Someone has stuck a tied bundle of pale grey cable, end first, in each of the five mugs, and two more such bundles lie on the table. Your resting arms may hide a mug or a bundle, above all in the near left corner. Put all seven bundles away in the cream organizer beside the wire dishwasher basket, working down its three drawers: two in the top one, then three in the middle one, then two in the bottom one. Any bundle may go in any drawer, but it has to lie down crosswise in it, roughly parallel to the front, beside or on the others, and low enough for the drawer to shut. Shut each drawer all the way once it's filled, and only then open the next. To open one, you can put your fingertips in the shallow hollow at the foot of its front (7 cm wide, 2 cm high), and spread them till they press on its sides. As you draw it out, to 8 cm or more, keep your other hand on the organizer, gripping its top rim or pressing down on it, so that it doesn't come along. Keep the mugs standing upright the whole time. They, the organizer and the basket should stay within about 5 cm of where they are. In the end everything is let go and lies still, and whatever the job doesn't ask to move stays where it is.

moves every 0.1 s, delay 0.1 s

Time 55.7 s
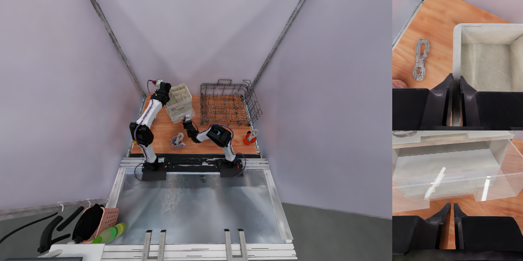C562 R484713387471510595596498529004 L438676417463553577589497545008

R496505505498491498500
R493504505499489498500
R492503504499489499508
R491502503500489500508
R490503502501490500514
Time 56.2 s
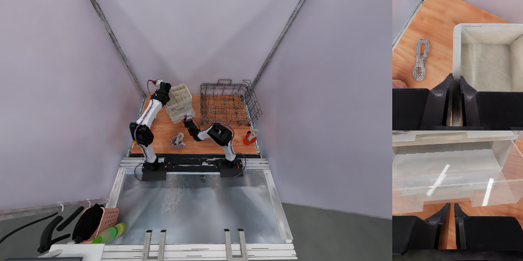C562 R485714390465512593594498535008 L438676417463553577589497545008

R490504502502491501509
R491503501502493501527
R493499500503494501521
R494493500503495502515
R494490500504496502500
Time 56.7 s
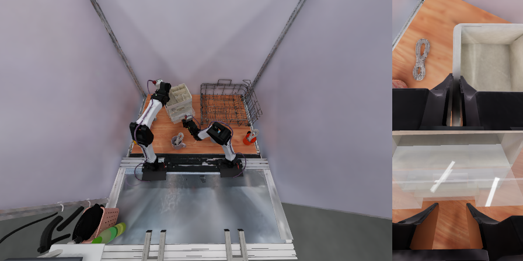C562 R483717390460514590591498541040 L438676417463553577589497545008

R495491500503497502500
R496491500504497502500
R497492500503498501500
R498494500
R500498500
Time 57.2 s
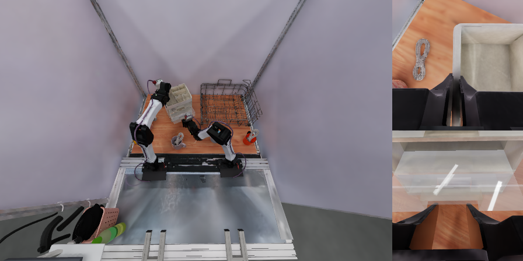C562 R482716390457511590590499543040 L438676417463553577589497545008

hold
hold
hold
R500500500500500500538
R500500500500500500538
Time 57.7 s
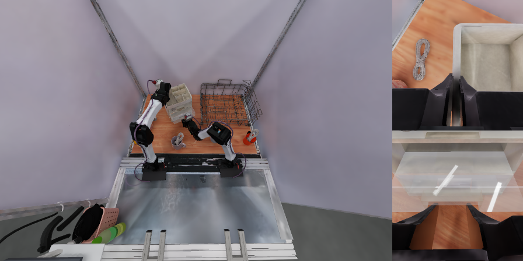C562 R482715390457511590590498544045 L438676417463553577589497545008

R500500500500500500528
R501500500500500500514
R500500500500500500515
R500500500500500500515
R506499489500500500515
R512498478500500500515
R516498472500500500515
R518498470499501500515
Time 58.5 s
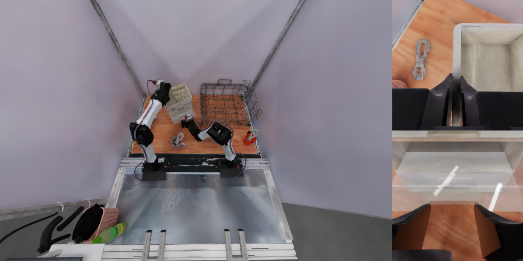C562 R483715388456510589590498544063 L438676417463553577589497545008

R512497481499502500515
R508497488499502500515
R505497494499502500514
R505497495499502500514
R506497496
R506497495
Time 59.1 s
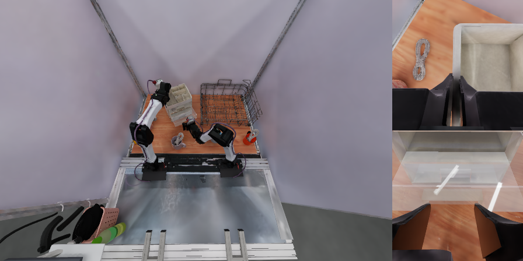C562 R486715383456510589589498545063 L438676417463553577589497545008

R506497497
R504497498
R504497500
R504497500
R503498501
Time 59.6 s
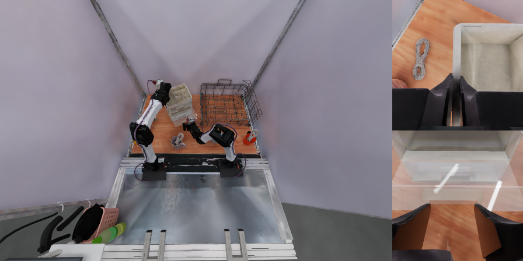C562 R487715382456512589589498545063 L438676417463553577589497545008

R503498501
R502498502
R502498502
R502498502
R502498502
R502498502
R502498501
R502498501
R502498501
R502498501
R502498501
R505497494 L499492500501499501525
R509496487 L500484499501499501525
R516492484501500501500 L501467496503499501533
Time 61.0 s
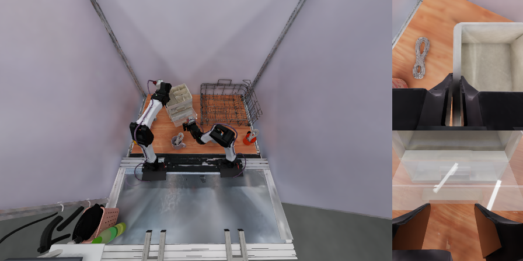C562 R488715381457512589590498544063 L438678415463556575590500544020

R518487486501499502496 L505437499511499500513
R509482485 L505411499518499500511
R497478483502499502500 L505399498521498500500
R489487487 L482408494518498499508
R487503489499497498500 L459422491512498497506
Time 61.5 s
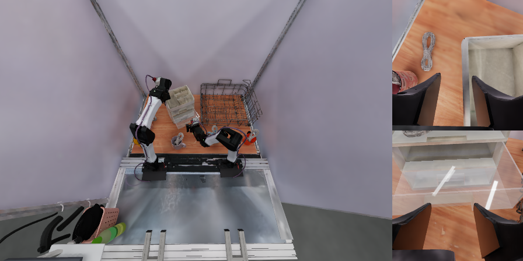C562 R494707375460508592592500540061 L440666411465558574591502542046

R490515495498496496500 L438459494504499495509
R491517498497496495500 L426482498500500493506
R491517498497495495500 L437512508497503493508
R490517498497494495500 L456528515496506494505
R489516498497494496500 L474537524497508495506
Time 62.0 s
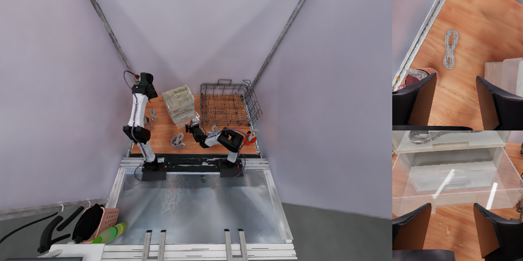C562 R494705373462507592592500538061 L414667406464569563588502548059

R490513498498495497500 L482541534499508497500
R492508499499496498500 L484545541501507499505
R495500500 L482545545503505501500
R496495501 L481544547505504503500
R499495502 L481543549506504504500
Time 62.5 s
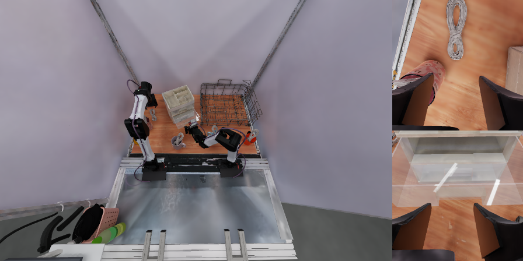C562 R491710372457512590590498543061 L409698406474586543591507541066

R500497502 L481541545506504506500
R501498501 L481540540506503507500
R502498501 L482529531508502507500
R502498501 L483518526511501508500
R502499501 L484497528515500508500
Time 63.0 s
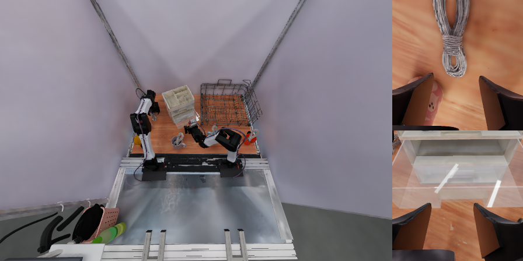C562 R491709372457511589590498544061 L406726407475593528593514535066

R502499501 L485481534518500508500
R502499501 L485470539520499508500
R501499501 L485469539520499507500
R501499501 L486469536519499507500
L486469535518499507500
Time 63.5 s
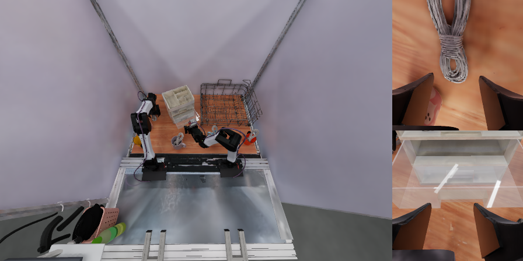C562 R491709372457511589590498544061 L405731407475593527593515533066

L487471533517499506500
L490472529516499505500
L493475526514499503500
L496479519511499502500
L499482514508500501500
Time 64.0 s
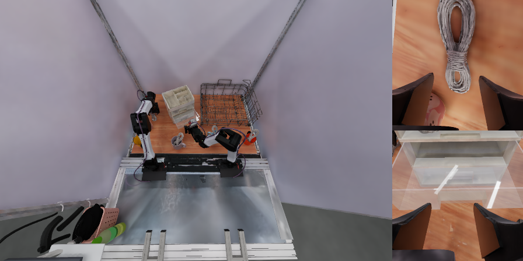C562 R491709372457510590590498543061 L402728412470589535592517536066

L500486508505500500500
L501492504
L502499500
L502504498
L502505497
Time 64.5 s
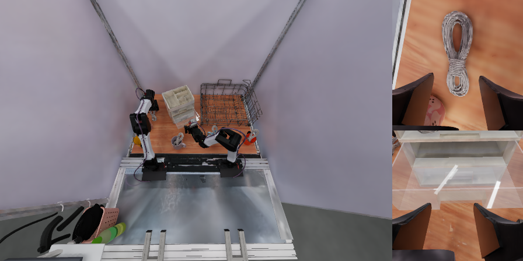C562 R491709372457510590590498543061 L401722416469585542592515537066

L502505497
L502505497
L502505497
L502505497
L502505497
L502505497
L502505497
L501504497
L501504498
L501504498
L501504499
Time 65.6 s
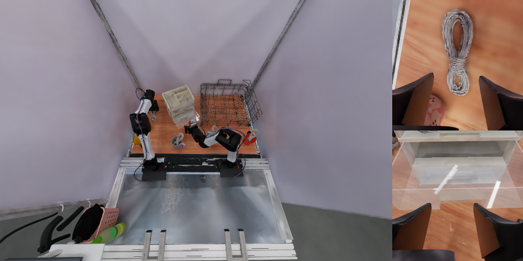C562 R491709372457510590590498543061 L401723416469586541592516537066

L501503499
R512501495 L496515498500498500500
R523502491 L492527497500496500500
R526501482 L492534498500496500500
R520490477 L491531502501496500500
R507480482503499505500 L492525507503496500500
R501480489503499506500 L494524508503497501500
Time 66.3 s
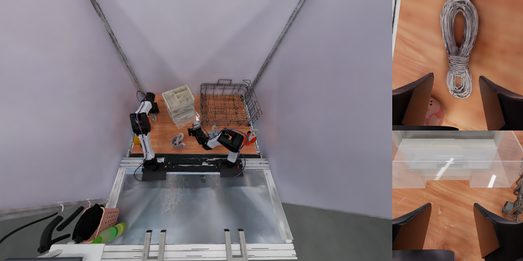C562 R499713368459514590591495542061 L400729413469587538591516538066

R498486493502499504500 L496526505502498500500
R500491495 L497527504
R500492495 L497522504
R500492495 L497518505
R499492496 L497514504
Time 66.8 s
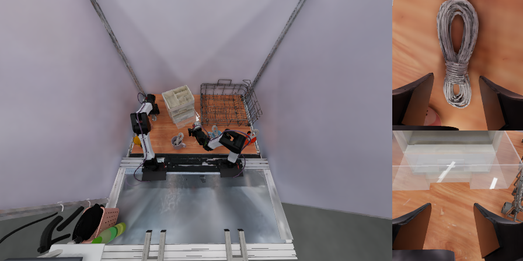C562 R499711367458512590591497542061 L400734414469587539591515538066

R499494497 L497513503
R499497499 L497513502500498500460
L497513502500498500460
L497513501500498500460
L498510500500498500471
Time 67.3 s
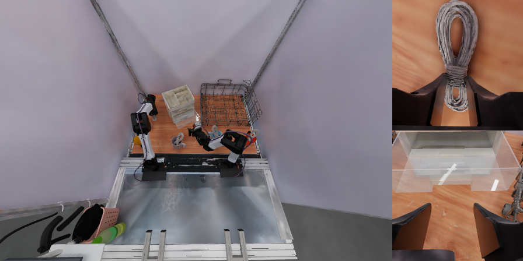C562 R499709366458510590590498543061 L400735415469586540591515539027

L498509500500498500475
L499508499499499500475
L499507499499499500475
L500490498
L500472498
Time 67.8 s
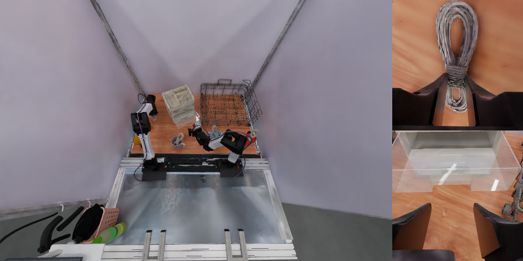C562 R499709366458510590590498543061 L399735415468585541590515540026

L514456503502503496490
L527441509506506491490
L542423501510513488490
L552406493513519485490
L555393473514524487490
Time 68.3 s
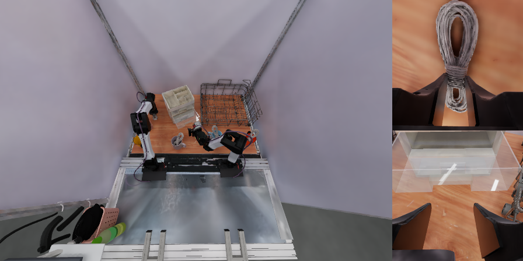C562 R499709366458510590590498543061 L403731415476588540592508538026

L554385458514527490490
L549393442512530495490
L543407432510531498490
L541428421506533501490
L540441416504534503490
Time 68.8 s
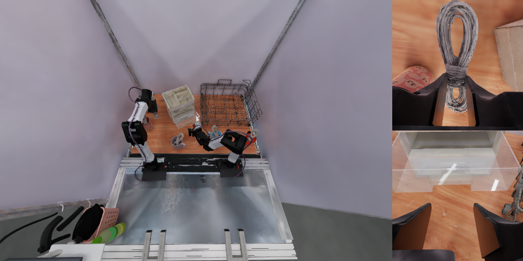C562 R499709366458510590590498543061 L418702400497585553599494515026

L542451413503537506490
L543456412504540508490
L548463419504544511490
L551469427504546512490
L560474455504547513490
